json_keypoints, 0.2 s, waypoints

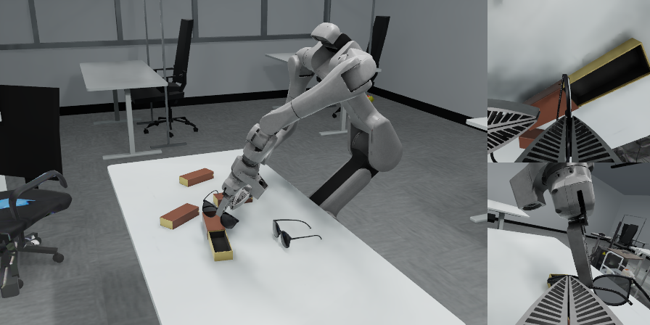R 475 194 120, 55 82 -17, 82 -49 29, 0. L 529 212 112, 32 -37 -87, 69 72 -5, 5. Camera 983 1685 861, -32 -88 -34, -94 35 0
{"right": {"points": [409.3, 95.7, 140.4, 466.7, 199.0, 117.6, 483.1, 189.3, 123.4]}, "left": {"points": [490.7, 255.7, 217.1, 537.4, 220.4, 111.6, 520.4, 202.7, 112.9]}}

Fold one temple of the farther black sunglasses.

{"right": {"points": [424.5, 66.8, 174.1, 482.0, 170.1, 151.3, 498.5, 160.3, 157.0]}, "left": {"points": [490.8, 255.6, 217.1, 535.7, 218.7, 111.7, 521.9, 204.3, 112.7]}}
